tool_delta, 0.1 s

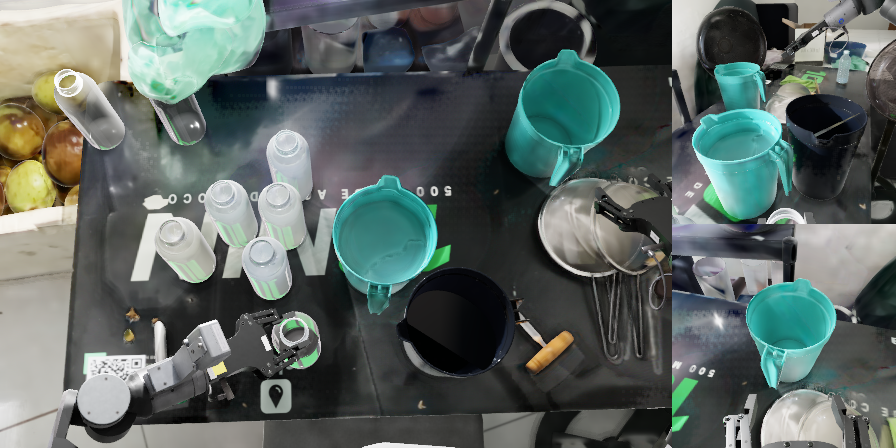R 410 899 323, -21 58 79, 97 1 25, 70. L -60 944 131, 82 40 40, 44 0 -90, 36. Camera 1138, 0 96 29, 100 0 0

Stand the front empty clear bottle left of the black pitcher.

L500500500500500500520
